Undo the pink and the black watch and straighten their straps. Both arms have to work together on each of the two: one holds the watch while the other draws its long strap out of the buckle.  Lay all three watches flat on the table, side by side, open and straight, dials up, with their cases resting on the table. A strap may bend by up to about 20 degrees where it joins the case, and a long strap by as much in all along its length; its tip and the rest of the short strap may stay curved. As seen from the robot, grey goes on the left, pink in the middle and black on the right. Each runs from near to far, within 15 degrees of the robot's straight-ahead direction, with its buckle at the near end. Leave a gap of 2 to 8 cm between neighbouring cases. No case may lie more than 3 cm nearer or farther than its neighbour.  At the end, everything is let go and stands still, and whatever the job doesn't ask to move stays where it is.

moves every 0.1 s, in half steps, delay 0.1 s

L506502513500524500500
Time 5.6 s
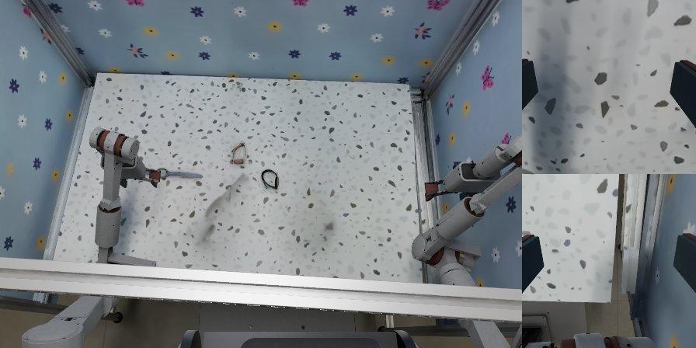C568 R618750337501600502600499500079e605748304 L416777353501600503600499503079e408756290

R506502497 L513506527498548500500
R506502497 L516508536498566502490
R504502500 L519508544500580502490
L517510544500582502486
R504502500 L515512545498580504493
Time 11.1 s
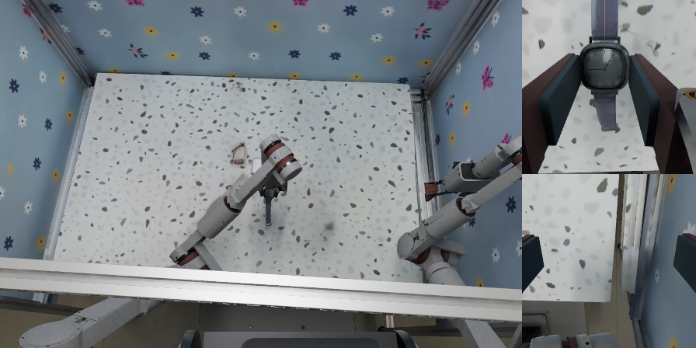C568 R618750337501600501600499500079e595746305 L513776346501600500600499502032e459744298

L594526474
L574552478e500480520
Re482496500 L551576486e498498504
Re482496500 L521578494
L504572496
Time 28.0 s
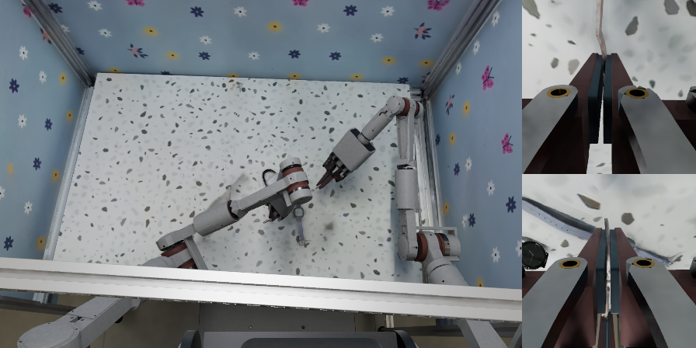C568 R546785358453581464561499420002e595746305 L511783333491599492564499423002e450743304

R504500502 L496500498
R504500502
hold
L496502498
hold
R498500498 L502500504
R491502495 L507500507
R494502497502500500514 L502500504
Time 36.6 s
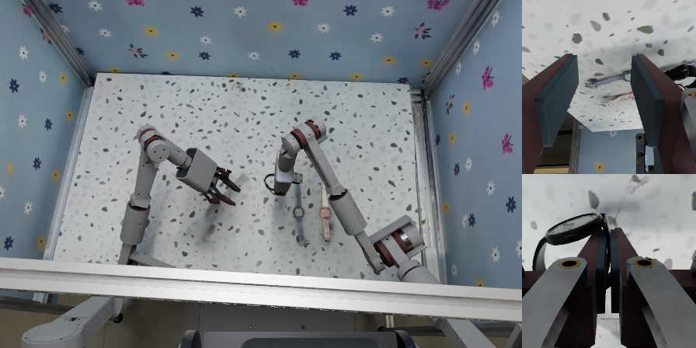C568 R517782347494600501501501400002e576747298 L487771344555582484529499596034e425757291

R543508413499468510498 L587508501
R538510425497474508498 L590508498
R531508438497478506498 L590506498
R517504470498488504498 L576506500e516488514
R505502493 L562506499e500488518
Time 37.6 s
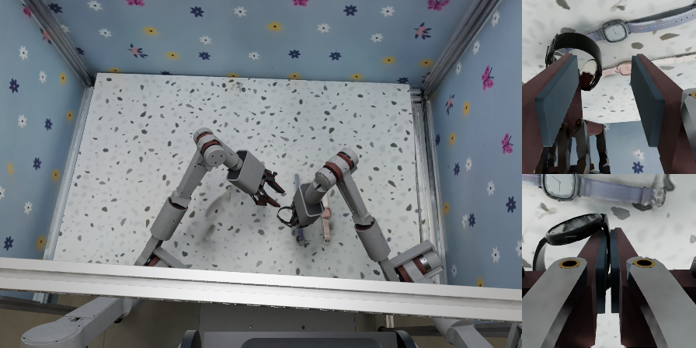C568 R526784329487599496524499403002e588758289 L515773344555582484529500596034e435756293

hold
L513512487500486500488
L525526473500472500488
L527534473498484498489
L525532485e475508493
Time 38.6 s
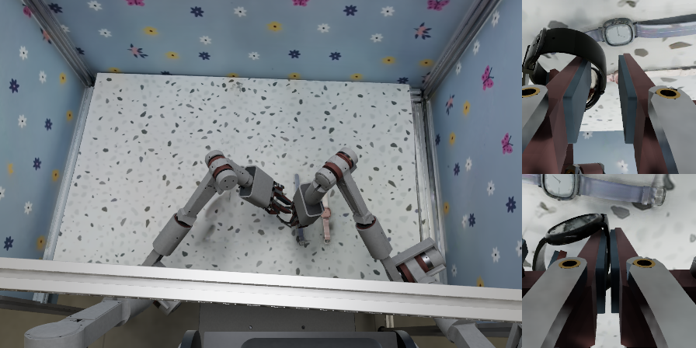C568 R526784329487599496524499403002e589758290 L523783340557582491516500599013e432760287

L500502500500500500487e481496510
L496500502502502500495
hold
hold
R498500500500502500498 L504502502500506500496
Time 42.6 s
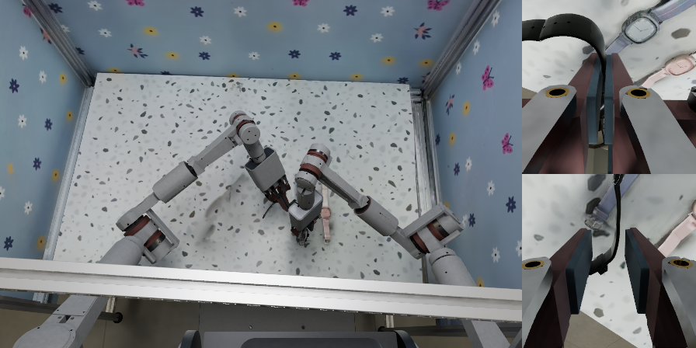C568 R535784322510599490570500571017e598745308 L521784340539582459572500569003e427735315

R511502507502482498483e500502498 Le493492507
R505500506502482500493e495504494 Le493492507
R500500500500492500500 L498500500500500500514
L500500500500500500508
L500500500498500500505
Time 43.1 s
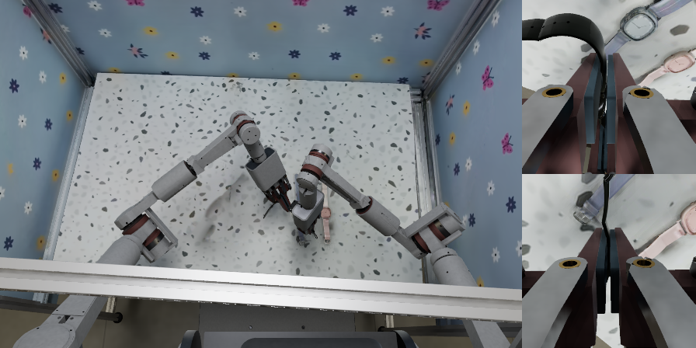C568 R536783324512599492561499579002e599745308 L521783340540582459573499569011e427734316

hold
hold
hold
L491506509
L484512518
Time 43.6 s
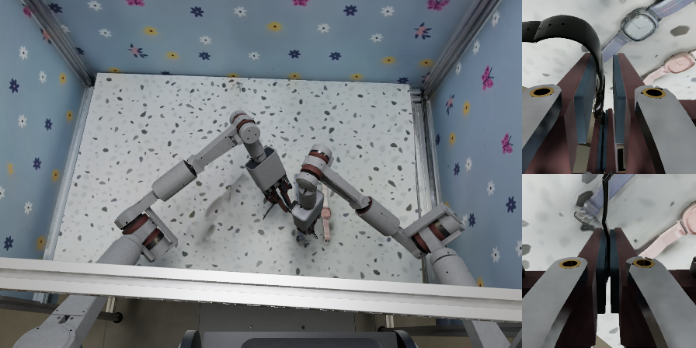C568 R536784324512599492561499579002e599745308 L521784340539582458573500568011e426734316

L475506527
L466498536
L462498540
Re493510489 L462498540
Re491512487 L464498540
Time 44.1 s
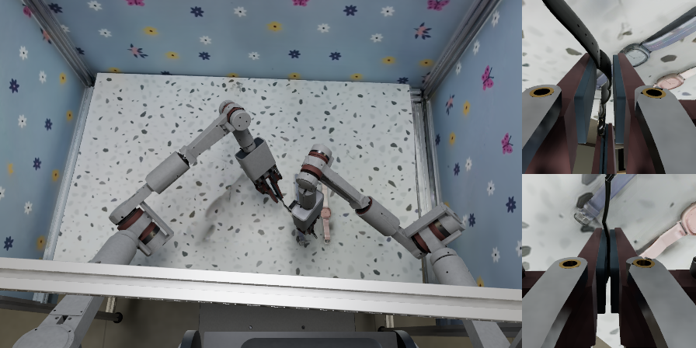C568 R536783324512599492561499579002e599746308 L512784350540582458573500569011e424730318

L464496540
L480498522500500500490
L496498504500500500490
hold
hold
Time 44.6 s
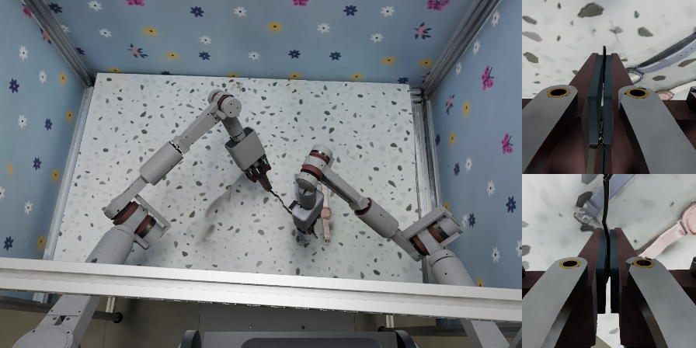C568 R536784324512599492561499579002e598746307 L507784355539582458572500569002e422727320

hold
hold
R504500498 L496500504
R507500493 L495500507
R507500491 L493500509
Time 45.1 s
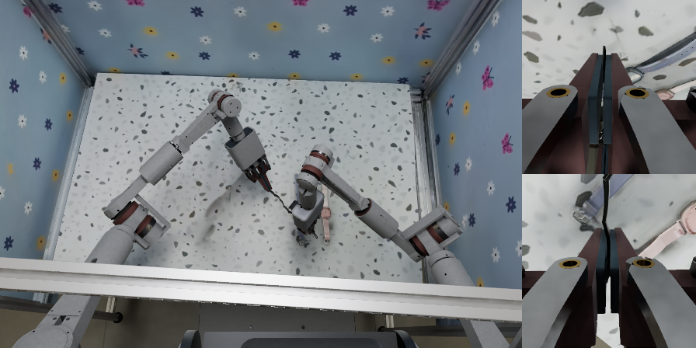C568 R536783324512599492562499579002e598747307 L507784355540582458573500569002e423727321

R507500493 L493500509
R504500496 L494500505
Re497508492 L496500504
L498500504
hold
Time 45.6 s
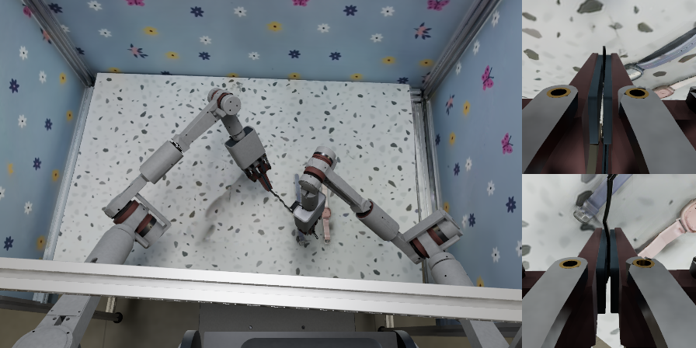C568 R536783323511599493562499578002e598748306 L507783355540581457573500568002e423726321

L496502502
L496502502
L496500504
L496500504
R496500502 L502502498
R491500507 L507502493
R494500503 L504502496502500500515
R500500500 L500500498500500500515
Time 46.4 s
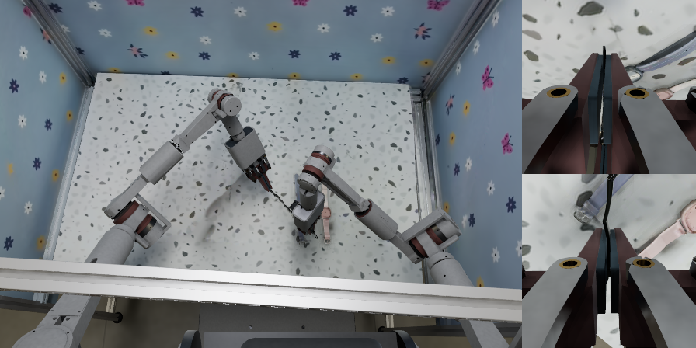C568 R536783324512599492562499579002e597748306 L507783355540582458573500569004e423727321

L500500500500500500512
hold
hold
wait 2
L493486507500500500509
L487474513500500500509
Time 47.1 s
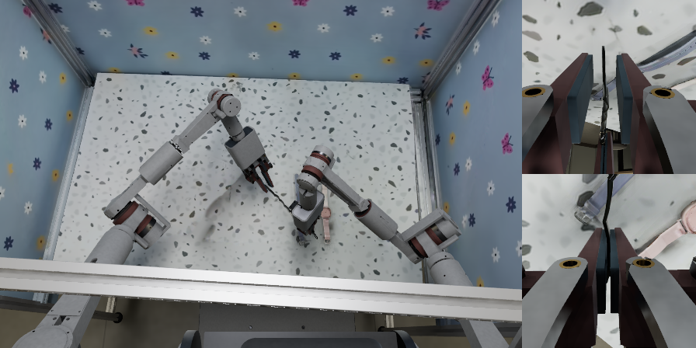C568 R536783324512599492562499579002e597748306 L506783355539582458573500569018e422726321

R518502502507512493498 L480458522500500500516
R537506504515524486498 L475448529500500500512
R549508505518534478498 L471464511515506512532
R559508508519540472498e492512485 L467482490531512527526
R561510507517540470498e490512485 L455486477544520533535
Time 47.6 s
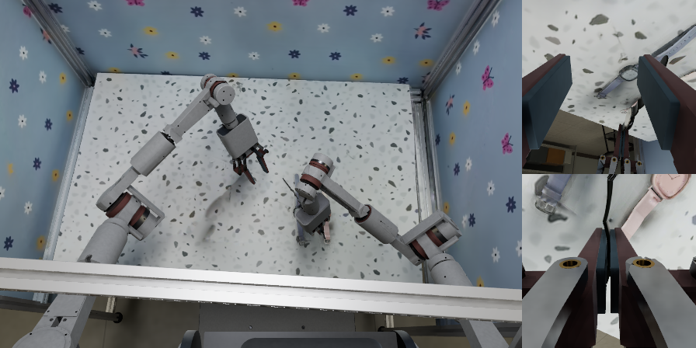C568 R547785325528596500577478559002e598749305 L500773359529590467576499565056e419722323

R559512504513542470498 L449484471553524539522
R559512504510542467498 L453486475546520533513e496524486
R559514506508540465498 L464486480539518526500e514540480
R557522506504540465498 L485496488519508512500
R555526504500542466498 L501500494
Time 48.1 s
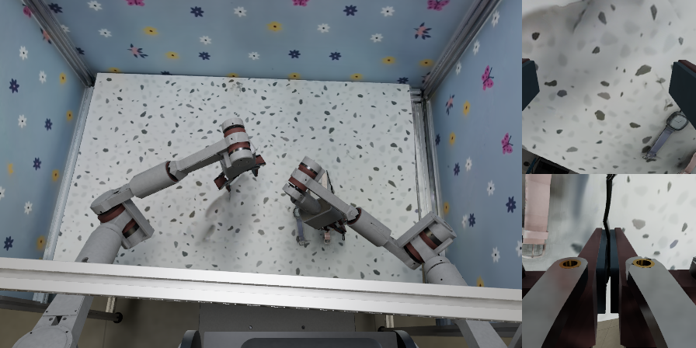C568 R564789326556583492582447523002e595750303 L489770353500600500586500551077e416726321

R542526501499536470498 Le521526486
R532526500497528476498 Le526532483
R516524500497514488498 L504502498
R504524500
R500518500 Le521522486
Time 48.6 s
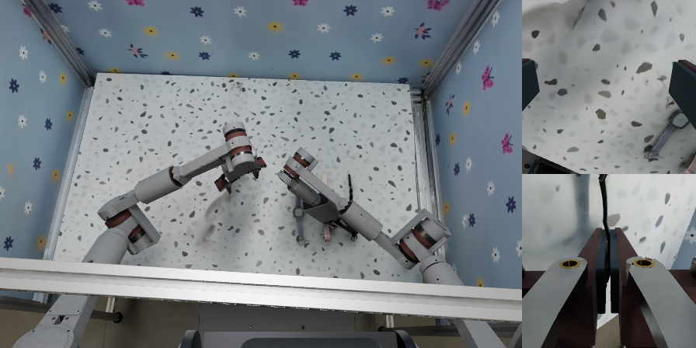C568 R571795327566572478575434507002e593750303 L488770353501600500585500552077e419729319

R500512500 Le528528483
R500506500500500500514 L504502496
R500500500500500500510
R496496498502500500514
R490494499502500500507 Le523520487
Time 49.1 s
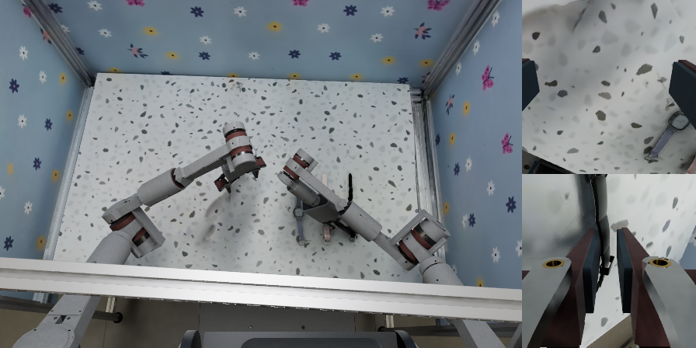C568 R571797327566572478575434507013e592750303 L488770353500600500585500552077e421732318

R482490500500500504509 Le523520485
R478486500499500508505
R480466500498500520508
R480448500500500532506
R484446520505500530520
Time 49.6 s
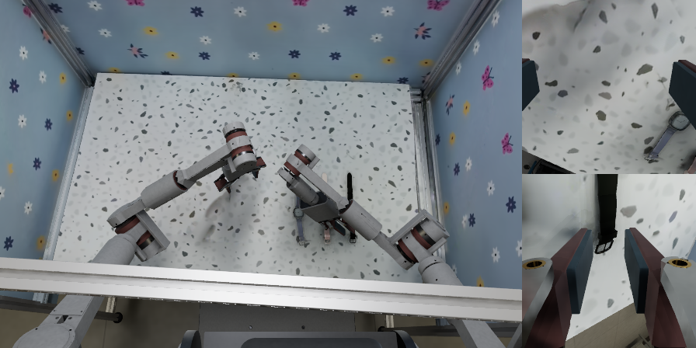C568 R565790326555581478584446507024e592748304 L488770353500600500585500552077e423734316

R486446536511500523517e506488513
R476442559513500527535e498478520 Le515510492
R466440578514500533526 Le515510492
R467440588514500533528
R466444590514500533515
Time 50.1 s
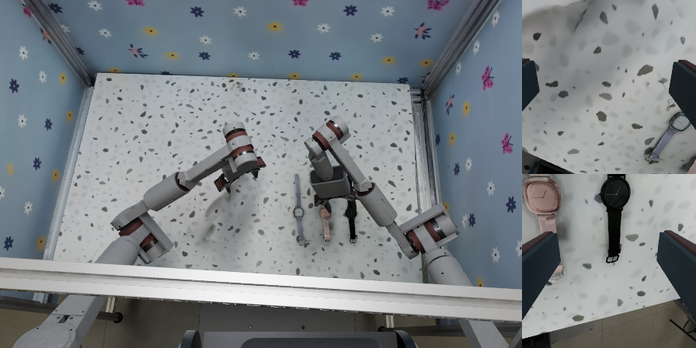C568 R558774343530595488595470504068e594743309 L488770353500600500585500552077e425735315

R464448590514500533509
R465448588514500533500e490474517
R472456575511500529500e487482511
R472464559509502525500
R485480530503500512500
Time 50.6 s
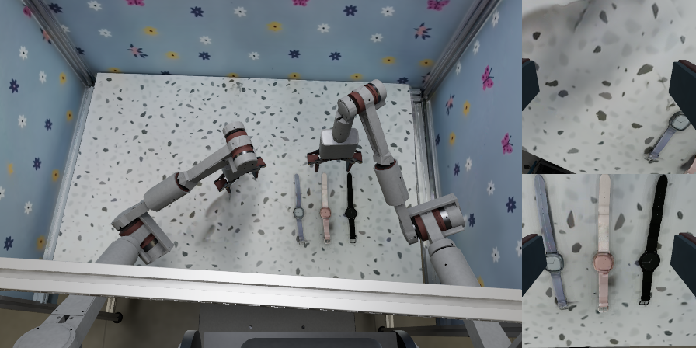C568 R549762365502600500600498502077e594736315 L488770353500600500585500552077e425735315

R499494506
hold
hold
hold
hold
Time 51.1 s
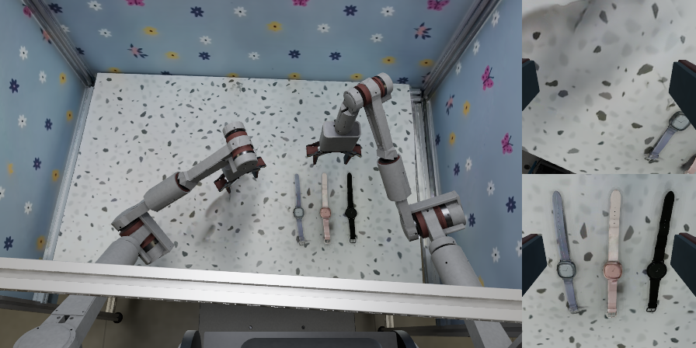C568 R549761366501600500600499502077e593735316 L488770353500600500585500552077e425735315

hold
hold
hold
hold
hold
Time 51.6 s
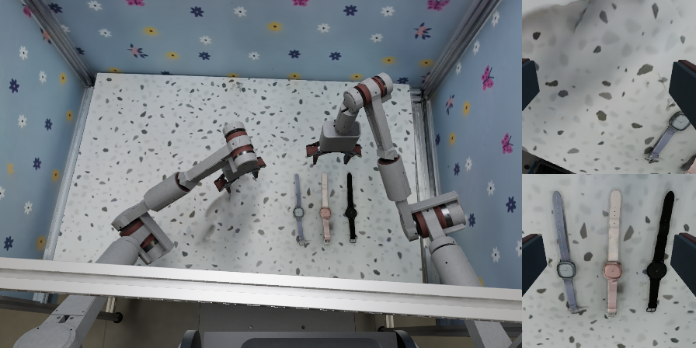C568 R549761366501600500600499502077e593735316 L488770353500600500585500552077e425735315

hold
hold
hold
hold
hold
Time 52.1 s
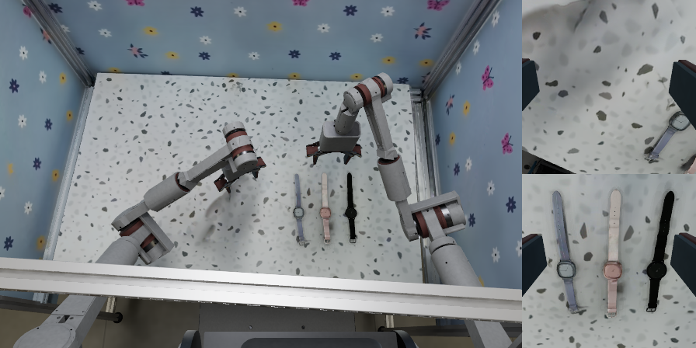C568 R549761366501600500600499502077e593735316 L488770353500600500585500552077e425735315

done
